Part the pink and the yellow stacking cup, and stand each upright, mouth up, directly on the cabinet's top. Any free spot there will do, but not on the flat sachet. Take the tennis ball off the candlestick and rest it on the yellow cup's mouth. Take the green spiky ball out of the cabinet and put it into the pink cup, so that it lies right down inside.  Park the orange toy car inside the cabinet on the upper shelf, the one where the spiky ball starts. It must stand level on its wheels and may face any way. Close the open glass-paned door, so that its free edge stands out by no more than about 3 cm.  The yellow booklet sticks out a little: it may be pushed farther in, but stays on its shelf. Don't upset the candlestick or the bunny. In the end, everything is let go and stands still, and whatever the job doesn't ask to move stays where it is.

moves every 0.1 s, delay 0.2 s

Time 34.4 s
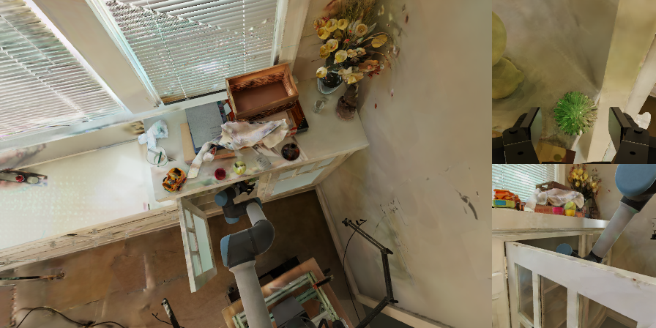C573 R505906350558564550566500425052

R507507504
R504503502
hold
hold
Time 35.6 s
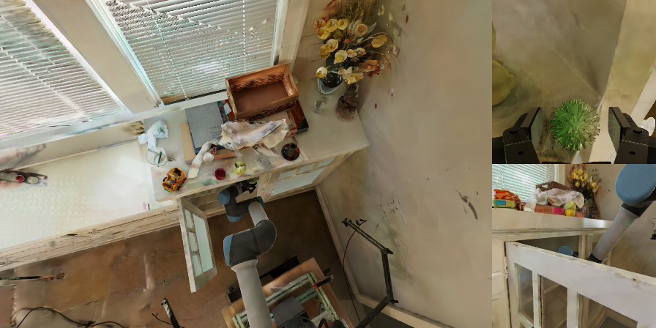C573 R508909352558564550566500425036

R500500500500500500474
R500499500500500500474
R500499500500500500474
hold
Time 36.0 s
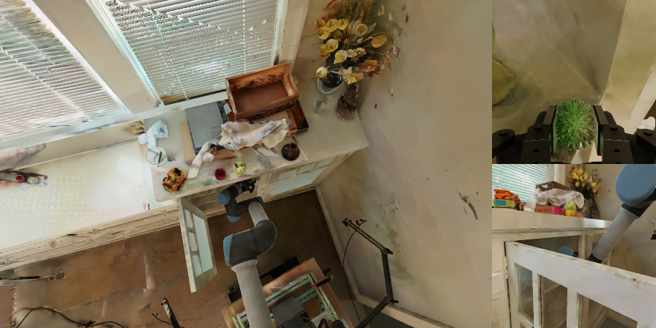C573 R508909352558565550566499425026

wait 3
R494493496
R489486491
R482478483
R479474478
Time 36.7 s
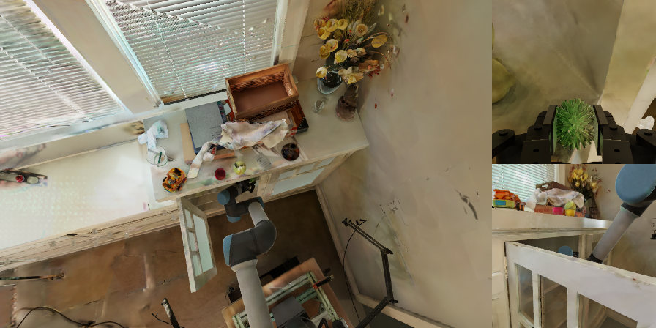C573 R507908351558565550566499425026

R478468463499497501490
R480464452497496502490
R482460442496494503490
R482460441496494503490
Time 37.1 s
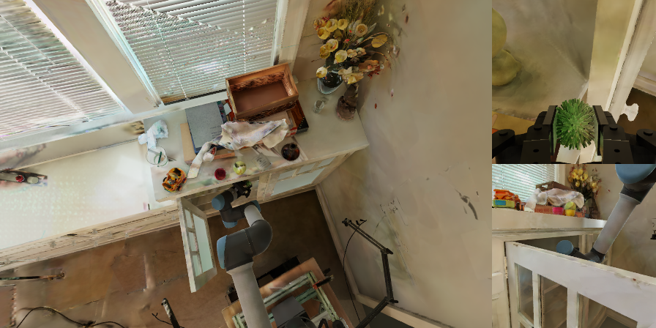C573 R500899340557566550567499426026

R482454445494493504490
R481448452493492504490
R481437467491490505490
R481432477490488506490
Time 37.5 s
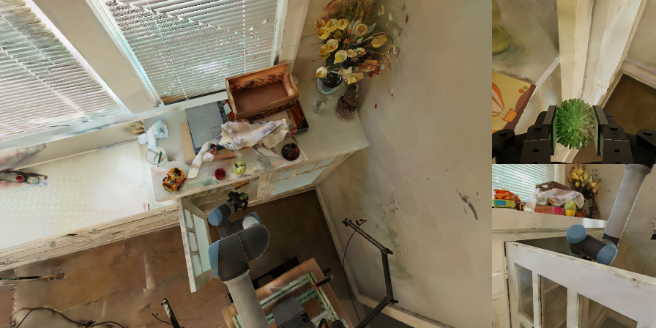C573 R494881317549573549574496432026

R482427489489487506490
R484427492489487506490
R485427495489487506490
R485427494488487506490
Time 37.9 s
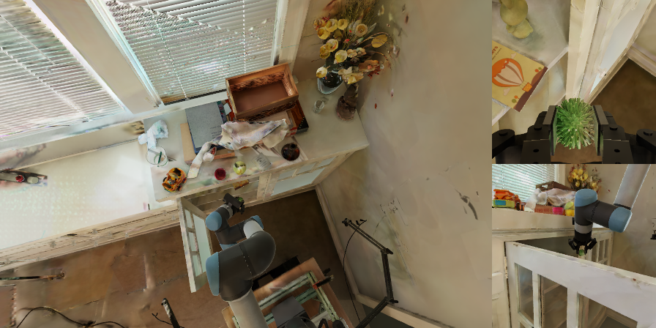C573 R487856311536582545584493446026

R485427495488487506490
R486427494488487506490
R486427496489487507490
R485427497489487507490
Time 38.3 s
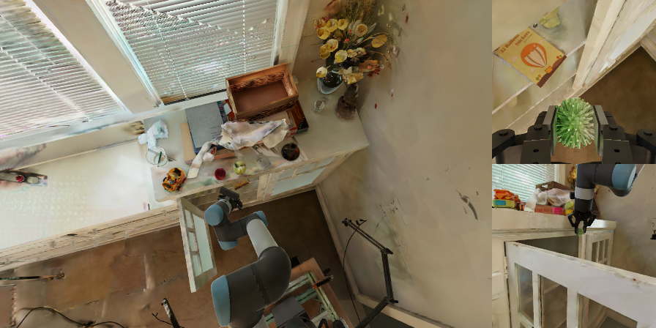C573 R481829309522591536592493462026

R483436509489487506490
R481444520489488505490
R480461537491489505490
R480471545492491504490
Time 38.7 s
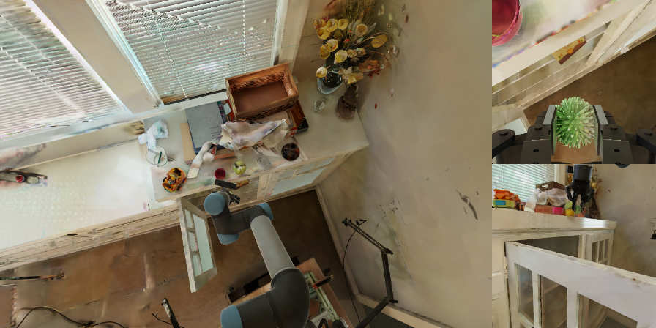C573 R476808310510596526597496476026

R484485540495494503490
R489491529496496502490
R495498513498498501490
R498501505
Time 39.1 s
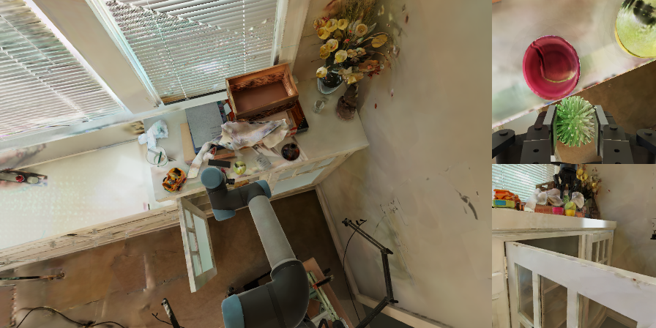C573 R470797324503598519599499487026

R500503499
R500503500
R500503500
R500503500
R500502499
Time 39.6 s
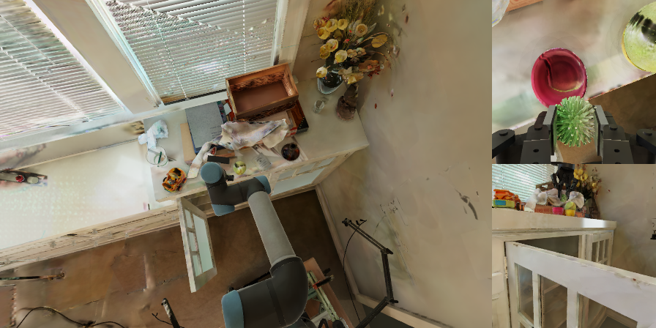C573 R469797327502598517599500488026

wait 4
R496504508
R493509515
R491514520
R492517520
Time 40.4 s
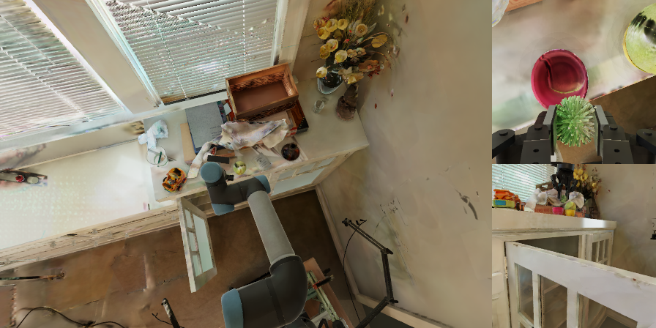C573 R468798329502598517599500488026

R495516513
R497514505
R499507499
R499503500
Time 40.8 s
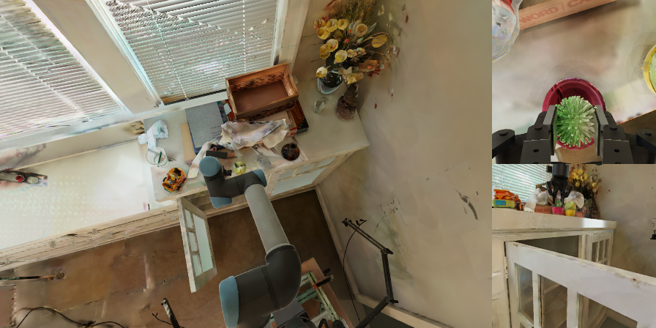C573 R466803334502599517599500488026

hold
hold
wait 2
R500500500500501500540
R500499500500501500540
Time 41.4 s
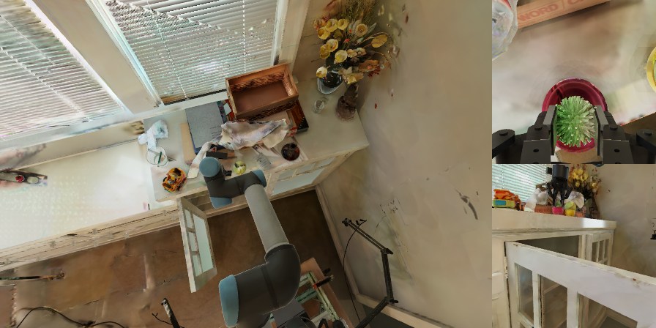C573 R466805334502599517599500488026

R500490498500501500540
R500481497500500500540
R492474493502501499539
R484474491505503499527
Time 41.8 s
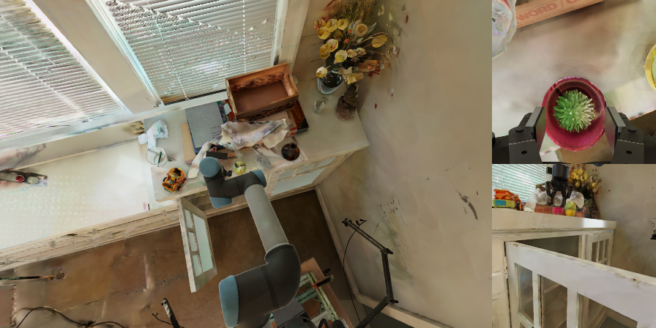C573 R466802334503599517599500487058

R464477486510507497515
R452480482514509496500
R439482478517511494500
R437483478518511494500
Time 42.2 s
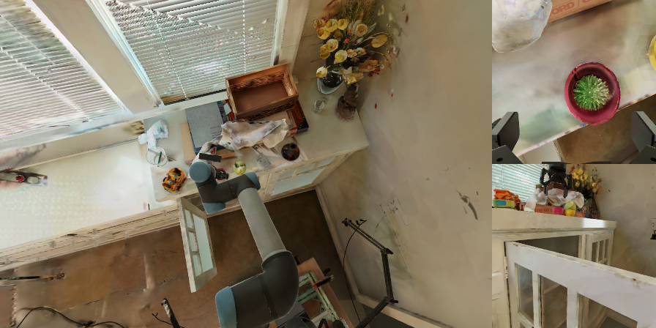C573 R455795329508596526598498480085

R434486478518512494500
R434490479518512495500
R433494481517512495500
R432496482517511495500
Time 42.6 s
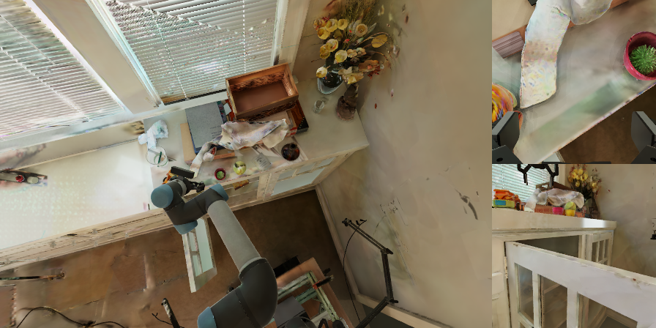C573 R431790321520587545594496465085

R437498484516510495500
R443499485515509495500
R459500489510507496500
R470500492507505498500
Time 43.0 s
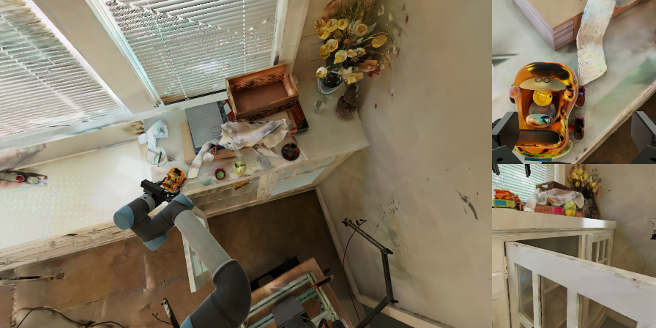C573 R408789315533574559588498453085

R486500496503503499500
R494500498
hold
hold
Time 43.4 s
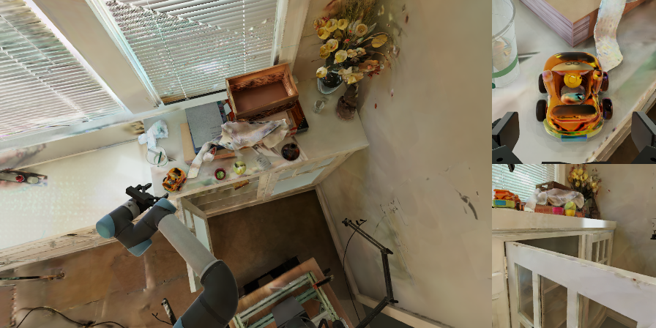C573 R400789313537570561586499449085

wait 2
R503507506500499500500
R506514511
R511524518500498500500
R513528521500498500500
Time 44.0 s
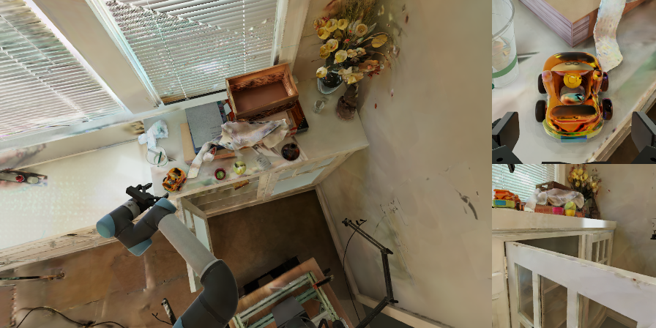C573 R401791315537570562586499449085

R513527521
R511522518
R510518515
R509516514
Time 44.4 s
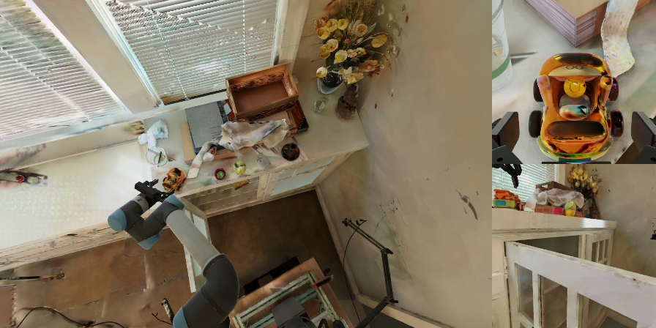C573 R405800321536569563587500451085

R508514513
R507513512
R505508508
R503504505
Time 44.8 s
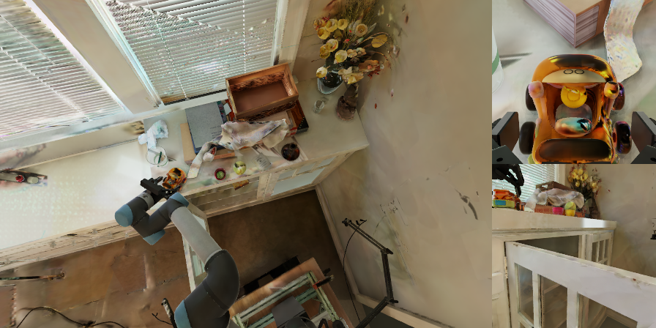C573 R407805325536570562587499451085

R501500502
R501500502
R501500502
hold
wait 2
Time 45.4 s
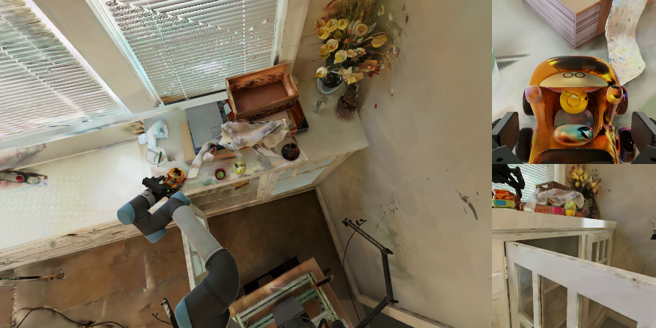C573 R408806327536570562587499451085

hold
R500500500500499500460
R500500500500499500460
R501500500500500500460
R501499500500500500460
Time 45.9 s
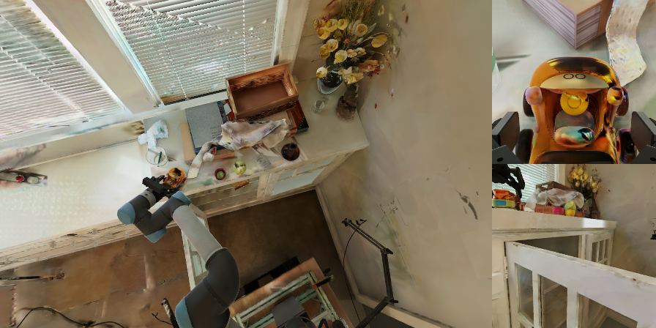C573 R408806327535570563587499451077

R500499500500500500460
R500499500500500500460
R500499500500500500460
hold
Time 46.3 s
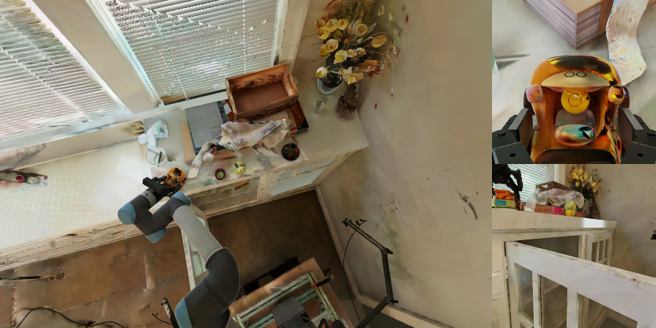C573 R408806327535570562587499451064

hold
hold
hold
R501490497
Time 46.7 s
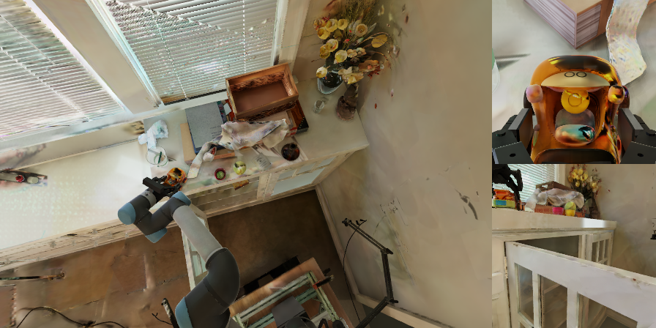C573 R408806327535570563587499452064

R502481493
R508479483500494501490
R513484474500487501490
R523491458501476500490
R529494449501469500490
